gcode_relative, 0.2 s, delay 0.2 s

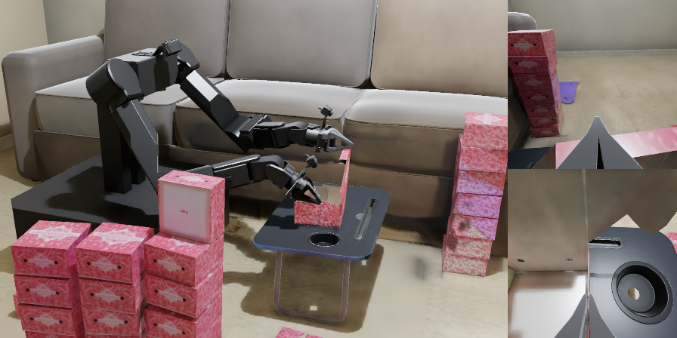R 616 -76 334, 82 8 -57, 10 -100 0, 2. L 682 31 488, 99 -4 -12, -4 -100 0, 0. Camera 992 -1665 1029, -32 88 -34, 94 34 0

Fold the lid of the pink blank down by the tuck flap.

T1 G91 G1 X0.0 Y0.0 Z0.0 A0.0 B0.0 C0.0 S0.0
T2 G91 G1 X0.2 Y-0.2 Z-2.7
